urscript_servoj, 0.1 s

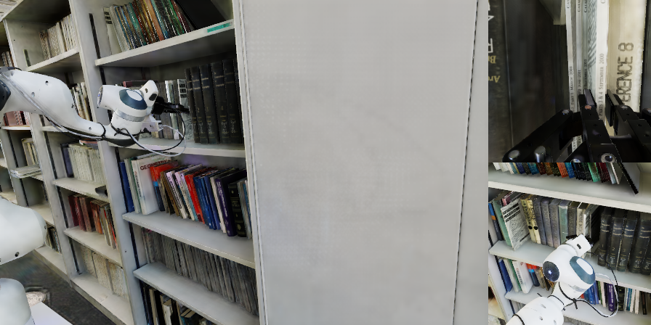R joints -93 -26 88 -109 -34 185 60, 755 112 563, 95 -17 -26, 17 99 -3, 16. Camera -129 -823 613, 78 58 -22, 58 -81 -9
servoj([-1.6269, -0.4621, 1.5333, -1.9078, -0.5948, 3.2210, 1.0538])
rq_move(209)

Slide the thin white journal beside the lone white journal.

servoj([-1.6219, -0.4688, 1.5295, -1.9057, -0.5894, 3.2134, 1.0544])
rq_move(254)
